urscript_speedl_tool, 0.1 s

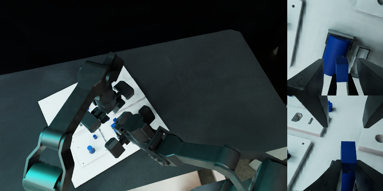R -94 721 282, -62 55 55, 67 1 74, 9. L -121 692 304, 0 100 -1, 67 1 74, 28. Camera 807, -1 88 48, 100 2 0

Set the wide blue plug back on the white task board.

speedl(in_tool([0.000, 0.000, 0.000, 0.00, 0.00, 0.00]), a=5) # right
rq_move(255) # right
speedl(in_tool([0.007, -0.009, 0.002, 0.00, -0.01, -0.03]), a=5) # left
rq_move(171) # left
